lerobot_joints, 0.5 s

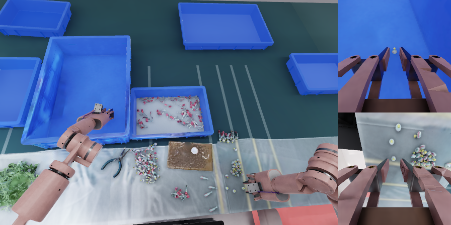R joints -44 72 65 -87 42 116 -51, 397 -249 41, 1 -1 -100, 100 8 1, 25. L joints -142 -92 112 -33 -7 42 -27, 752 315 27, 63 -8 -77, -14 -99 0, 22. Camera 388 105 755, 43 -8 -90, -6 -100 6
{"right_j1.pos": -44.3, "right_j2.pos": 72.5, "right_j3.pos": 65.3, "right_j4.pos": -87.2, "right_j5.pos": 42.1, "right_j6.pos": 115.8, "right_j7.pos": -50.7, "right_grip.pos": 31, "left_j1.pos": -141.6, "left_j2.pos": -92.0, "left_j3.pos": 111.5, "left_j4.pos": -32.6, "left_j5.pos": -6.9, "left_j6.pos": 41.7, "left_j7.pos": -26.7, "left_grip.pos": 27}

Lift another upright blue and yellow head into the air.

{"right_j1.pos": -45.6, "right_j2.pos": 73.5, "right_j3.pos": 64.3, "right_j4.pos": -86.1, "right_j5.pos": 40.8, "right_j6.pos": 113.6, "right_j7.pos": -50.7, "right_grip.pos": 26, "left_j1.pos": -141.6, "left_j2.pos": -92.0, "left_j3.pos": 111.5, "left_j4.pos": -32.6, "left_j5.pos": -6.9, "left_j6.pos": 41.7, "left_j7.pos": -26.7, "left_grip.pos": 31}
